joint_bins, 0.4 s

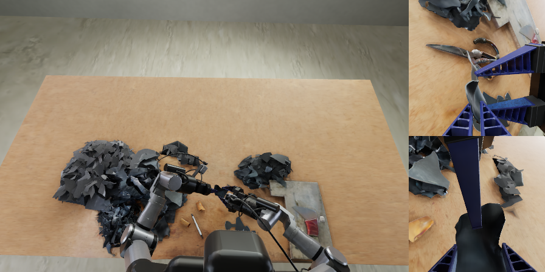R joints -25 -48 43 -107 -65 24 -136, 405 -21 141, 45 77 -45, 89 -33 31, 48. L joints -36 27 -16 -84 77 76 92, 408 8 157, 10 -78 -62, -45 -59 67, 10. Camera 64 44 1333, 49 3 -87, 5 -100 0

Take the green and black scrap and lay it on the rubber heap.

128 128 128 128 128 128 128 164 128 128 128 129 129 129 128 0
